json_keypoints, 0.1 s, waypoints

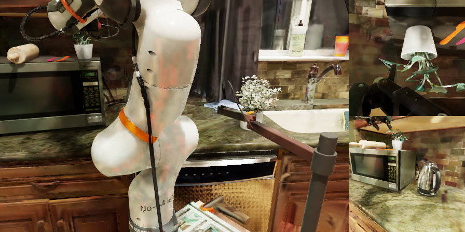R 593 -121 426, 74 -38 -55, 46 89 1, 87. Camera -439 325 435, 70 -64 -32, -68 -73 0
{"arm": {"points": [504.2, -75.7, 492.8, 568.7, -168.7, 426.0, 617.8, -73.2, 426.8]}}

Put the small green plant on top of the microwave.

{"arm": {"points": [500.5, -72.5, 492.3, 563.0, -165.2, 423.0, 612.0, -69.2, 422.7]}}
